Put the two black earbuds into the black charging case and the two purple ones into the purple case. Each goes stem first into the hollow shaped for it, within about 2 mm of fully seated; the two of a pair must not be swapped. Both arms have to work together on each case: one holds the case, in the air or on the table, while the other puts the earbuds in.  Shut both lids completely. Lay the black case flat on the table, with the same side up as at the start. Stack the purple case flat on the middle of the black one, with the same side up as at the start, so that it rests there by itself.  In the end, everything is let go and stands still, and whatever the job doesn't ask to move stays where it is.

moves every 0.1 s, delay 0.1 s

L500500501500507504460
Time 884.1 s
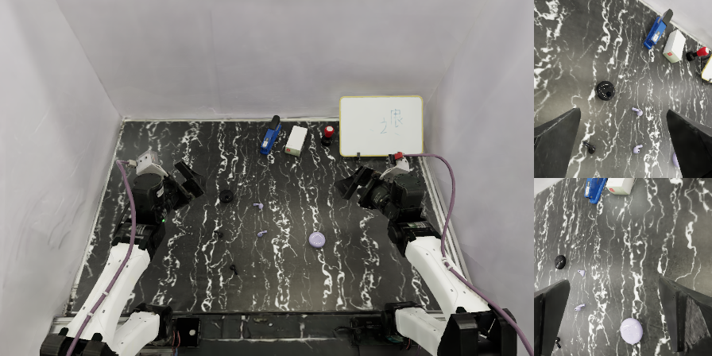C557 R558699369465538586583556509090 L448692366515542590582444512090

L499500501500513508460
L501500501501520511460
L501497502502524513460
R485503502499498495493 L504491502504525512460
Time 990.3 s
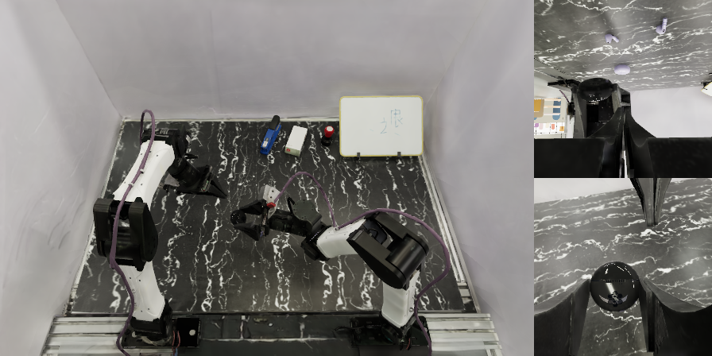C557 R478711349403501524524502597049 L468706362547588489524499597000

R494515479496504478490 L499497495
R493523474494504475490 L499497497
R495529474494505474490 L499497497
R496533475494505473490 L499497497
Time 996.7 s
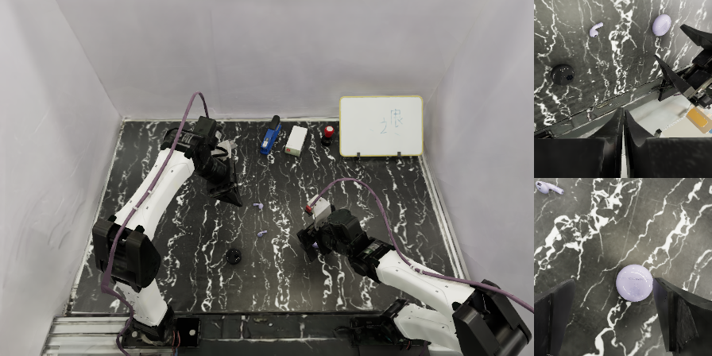C557 R533728342451564560576498565079 L484695352551586505586449501000

R519513503500508501500 L515492497516519496500
R507499506502505503500 L516490497518521495500
R500493506503503503500 L518488496520523495500
R501494505502502503500 L519487496521524494500
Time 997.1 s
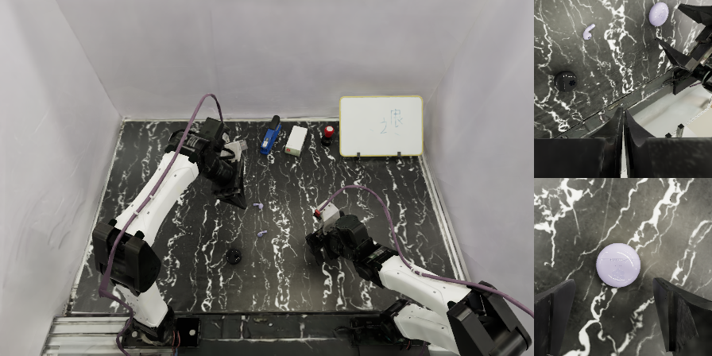C557 R539734342456566561580498560079 L487693349553585505584449481000

R502496503501502502500 L519487496521525494500
R502497502 L519488497521525494500
R502497501 L519488497521525494500
R501498501 L519488497521526493500
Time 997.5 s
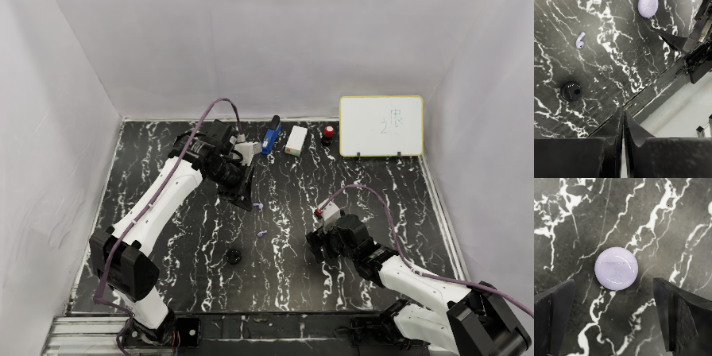C557 R539734343456564562580498559079 L491690346555583506576453455000

R500498500 L519487497521526493500
L519486497522526492500
L519486497521526492500
L519486497521526492500
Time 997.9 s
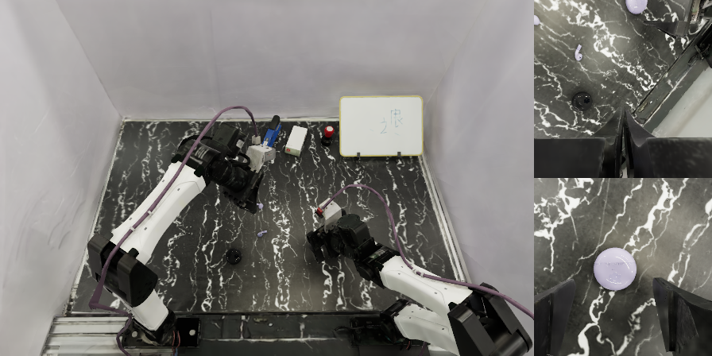C557 R540733343456564563581498558079 L494688344558581506562461433000

L518488497521526492500
L518489497521526492500
L516491499516520493500
L515492499515520493500
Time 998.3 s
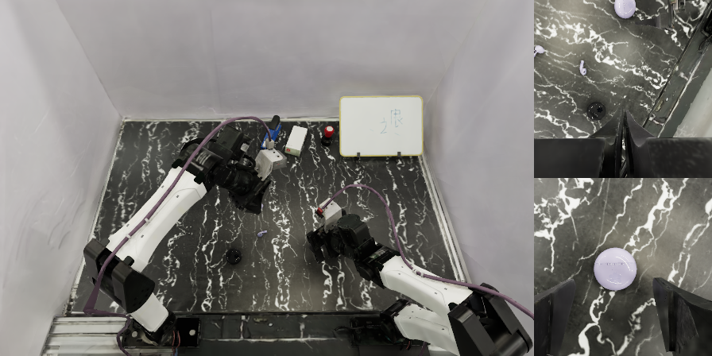C557 R540733343456564563581499558079 L497685341562578506544472415000

L514495499515521494500
L514495499513518494500
L514494498514520493500
L514493497516521493500
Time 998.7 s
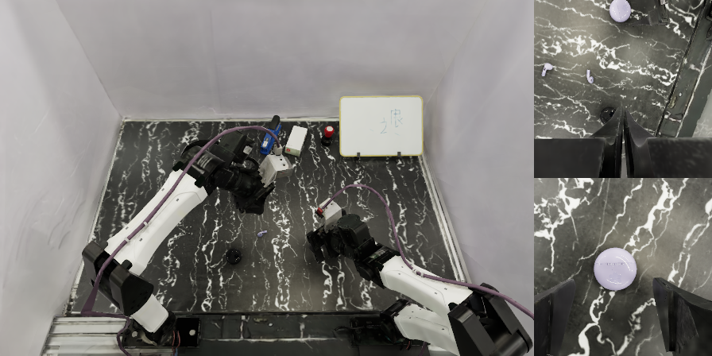C557 R540733343456564563581499558079 L499684340563577505530481407000

L514493497517524492500
L514494496518526492500
L512497498514520493500
L511500499509514494500
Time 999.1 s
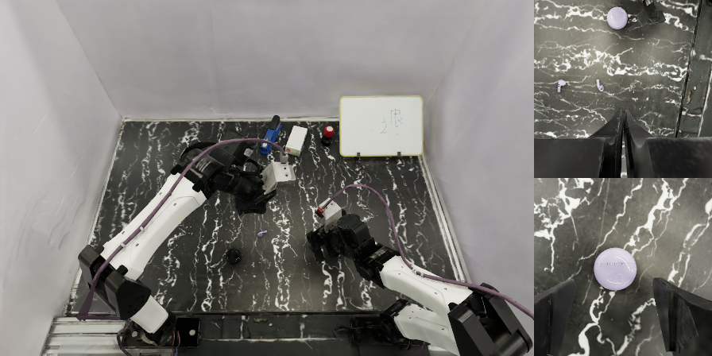C557 R540733343456564563581499558079 L500682339566575503512494401000

L510501500505509495500
L510501501503506495500
L510501500502505495500
L510501500501504495500
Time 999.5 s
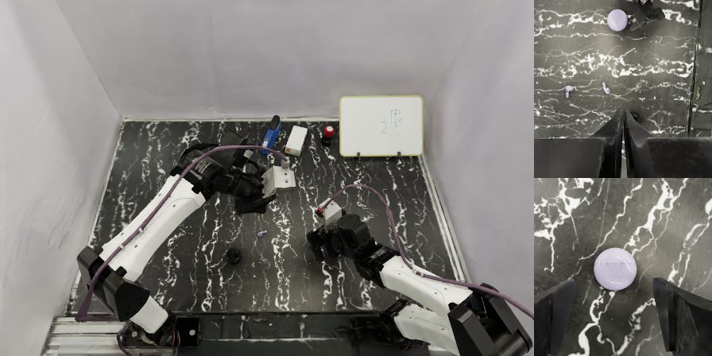C557 R540733343456564563581499558079 L500682339567575502505499400000

L509500500501504496500
L506499501501502497500
L504499501
hold
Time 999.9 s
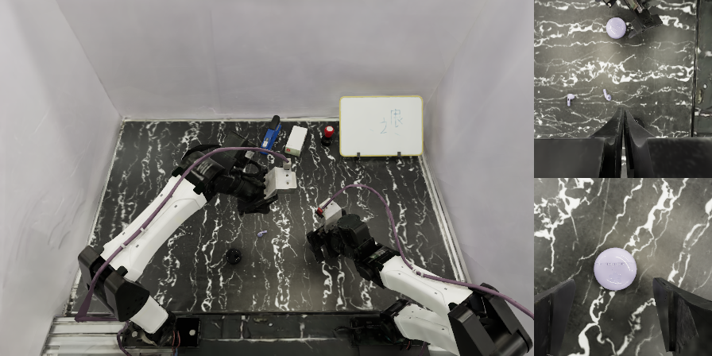C557 R540733343456564563581499558079 L502682339569572501502500400000

hold
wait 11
R497505504
R494509507499501500500
R494509508
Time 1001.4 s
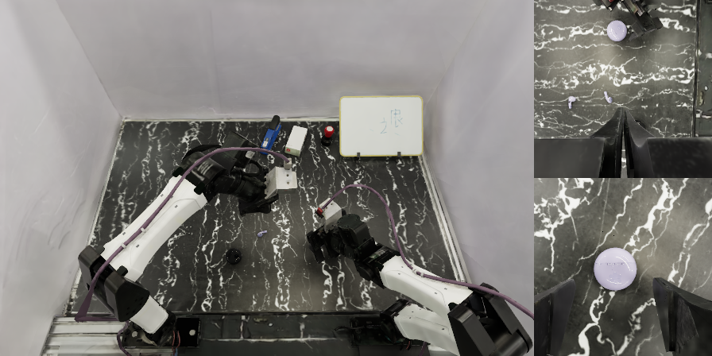C557 R540734343456564563581499558079 L503682339570572501501500400000

R493509509
R492504510503501502500
R492503511503501502500
R493505509503501502500
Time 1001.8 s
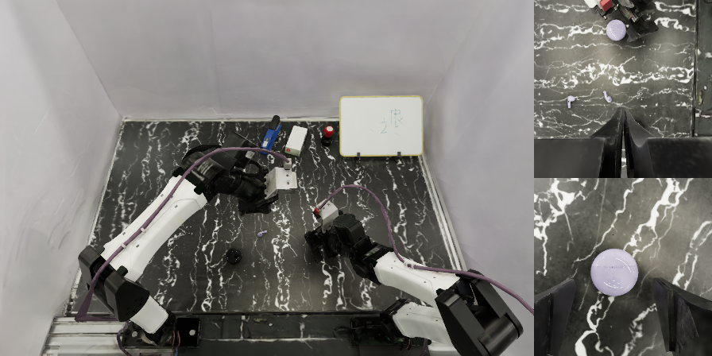C557 R539738344457566562581499558079 L503682339570572501501500400000

R495507507502501502500
R495506505
R496506504
R496505504
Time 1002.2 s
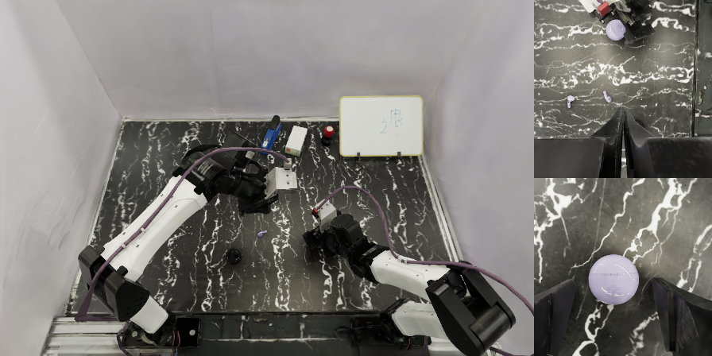C557 R538740345457566562582499558079 L503682339570572501501500400000

R496503504
R497502503
R497500503
R497500502
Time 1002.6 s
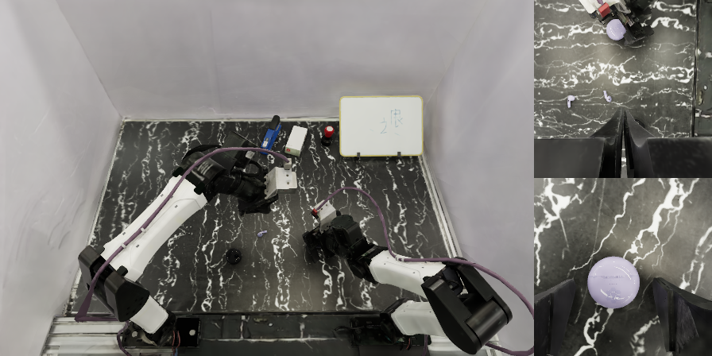C557 R538741345457565563582499558079 L503682339569572501502500400000

R498501502
R498501501
R498501501
hold
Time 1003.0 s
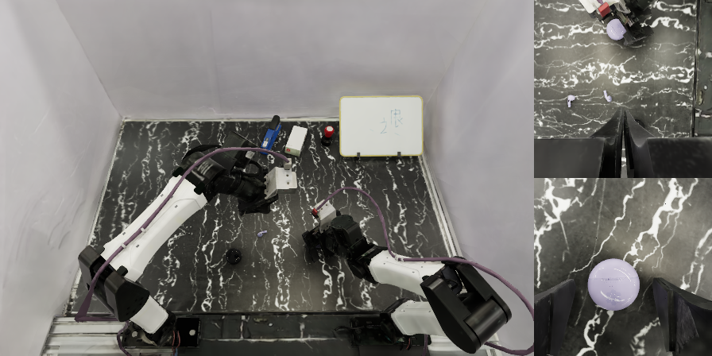C557 R538741346456564563582499557079 L503682339569572501502500400000

hold
hold
hold
hold
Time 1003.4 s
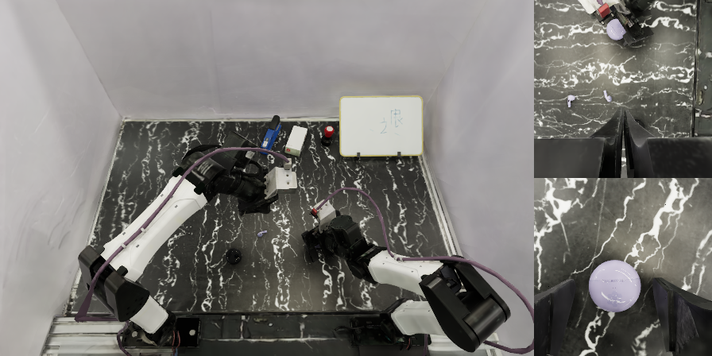C557 R537741346456564563582499557079 L503682339569572501502500400000

hold
R500500500500500500460
R500500500500500500460
R500500500500500500469
R500500500500500500489
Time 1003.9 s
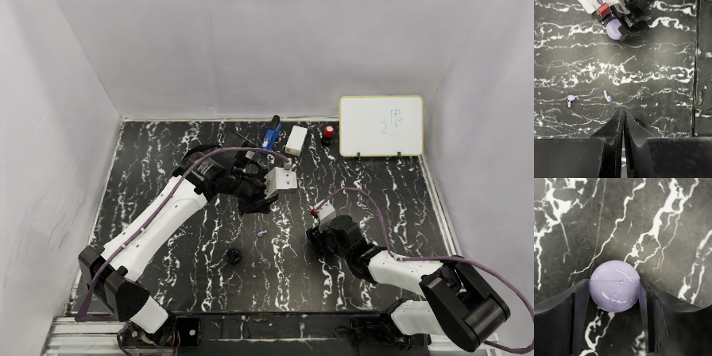C557 R537741346456564563582499557049 L503682339569572501502500400000

R500500500500500500489
R500500500500500500489
R497486499503496504490 L506503499500508500500
R494472499506492508490 L511506498500515500500
R487459497509487512490 L517512497500520499500
R480450496512483515490 L523515497500523498500
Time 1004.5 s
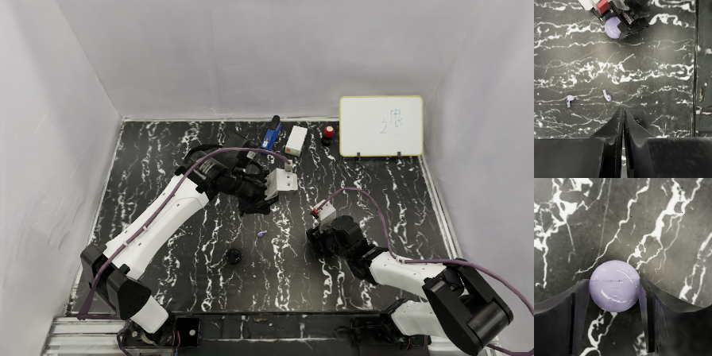C557 R536738346453561564581501559049 L503684339568573498497499400000

R475453494512482515490 L520513496500520497500
R471459491510481514490 L517508496501517496500
R475467492508484511490 L513502497501513495500
R472463493510484512490 L510497498501509495500
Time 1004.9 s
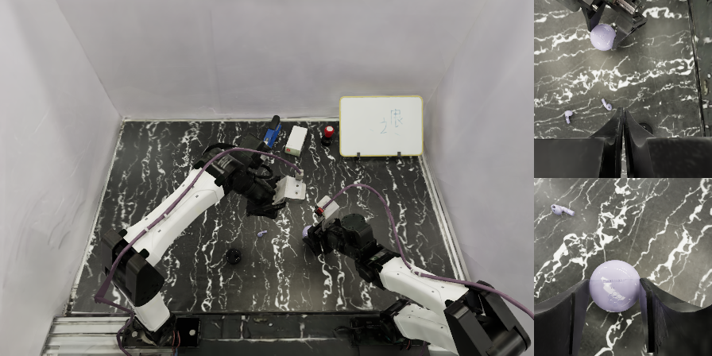C557 R530726344437547561572506570049 L507690338565574487483498402000

R469457494512484514490 L509496498500507496500
R470456496512485513490 L508496498500505496500
R467452496513484515490 L508496499500505496500
R465447496514483516490 L508496499499504496500
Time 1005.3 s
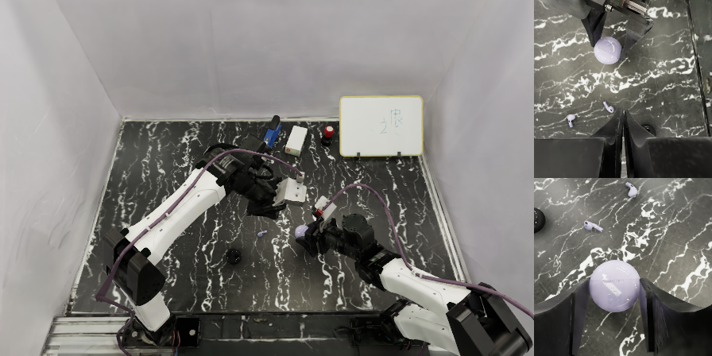C557 R524720342426538555562508578049 L508690338566574485479499402000

R468449498514486515490 L507495499499504496500
R466449498514485516490 L506496499499503497500
R469453499513486516490 L504497499500503498500
R471456499512486515490 L502498499
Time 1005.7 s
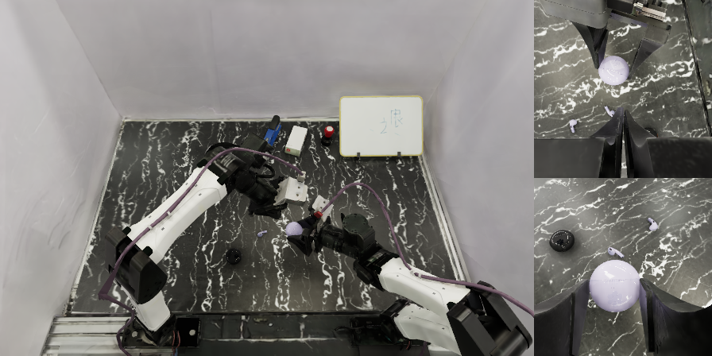C557 R516712341416525549552507585049 L509689338567572483477499403000

R473457499512486515490
R476457499513487515490
R479460499512488514490
R482464499511490512490
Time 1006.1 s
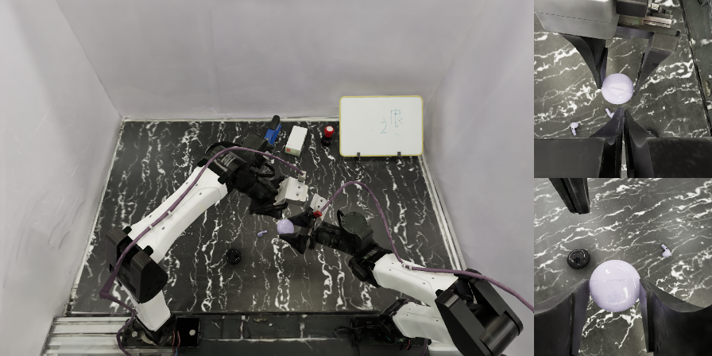C557 R510707340410514541542507590049 L510689338567572482475500403000

R485466499510491511490
R486467499511490511490
R487469499511489512490
R488470500512488513490
